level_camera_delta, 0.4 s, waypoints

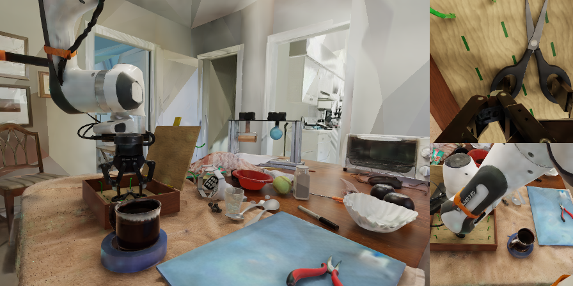R -230 205 600, 2 100 -3, 94 -1 35, 48. Camera 233, 0 9 100, 100 -3 0

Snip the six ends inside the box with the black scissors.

R500500500500500500513
